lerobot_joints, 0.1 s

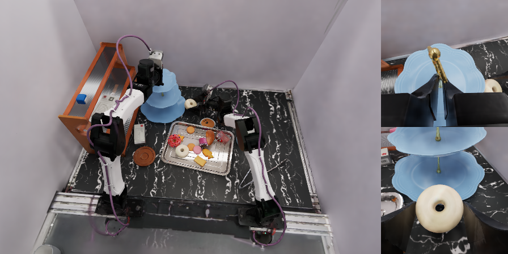R joints 19 153 107 47 -58 1, 553 36 80, 23 97 -1, 97 -23 0, 69. L joints -11 113 95 -1 -1 0, 582 197 248, 93 -16 -32, -17 -99 0, 7. Camera -198 8 973, 56 2 -83, 7 -100 2
{"right_j1.pos": 19.0, "right_j2.pos": 153.3, "right_j3.pos": 107.0, "right_j4.pos": 46.7, "right_j5.pos": -57.6, "right_j6.pos": 1.2, "right_grip.pos": 75, "left_j1.pos": -10.7, "left_j2.pos": 112.6, "left_j3.pos": 95.1, "left_j4.pos": -1.3, "left_j5.pos": -1.2, "left_j6.pos": 0.4, "left_grip.pos": 7}

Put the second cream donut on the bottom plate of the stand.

{"right_j1.pos": 21.4, "right_j2.pos": 151.1, "right_j3.pos": 108.9, "right_j4.pos": 35.8, "right_j5.pos": -50.8, "right_j6.pos": -3.6, "right_grip.pos": 70, "left_j1.pos": -10.7, "left_j2.pos": 112.8, "left_j3.pos": 95.5, "left_j4.pos": -2.4, "left_j5.pos": -1.2, "left_j6.pos": 0.3, "left_grip.pos": 2}
